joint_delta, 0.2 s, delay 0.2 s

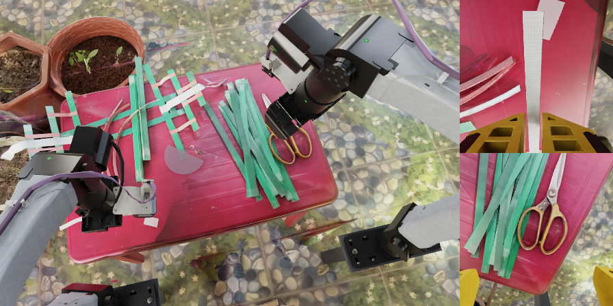R joints 35 90 87 -74 5 8, 270 -135 193, 24 6 -97, 45 -89 5, 81. L joints -16 76 47 -64 0 79, 180 261 63, -6 2 -100, -100 8 6, 7. Camera 3 54 743, 36 -8 -93, -22 -98 0

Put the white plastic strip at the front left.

R577619577510508528499 L699473455542497736493
